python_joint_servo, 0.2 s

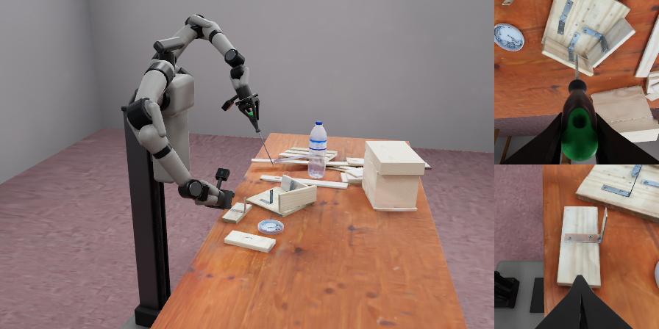R joints -53 64 -98 -90 32 -36 -34, 279 -136 98, -1 85 -53, 100 1 -1, 0. L joints -141 59 -121 -124 -24 -28 -37, 299 123 356, 42 -1 -91, 1 100 -1, 25. Camera 923 -1647 847, -33 88 -34, 94 35 0
right.servo_j([-0.930, 1.119, -1.716, -1.565, 0.558, -0.620, -0.586])
right.gripper.move(0.000)
left.servo_j([-2.459, 1.023, -2.107, -2.171, -0.419, -0.489, -0.650])
left.gripper.move(0.025)

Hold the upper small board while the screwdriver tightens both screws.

left.servo_j([-2.428, 1.026, -2.112, -2.160, -0.452, -0.459, -0.636])
left.gripper.move(0.013)
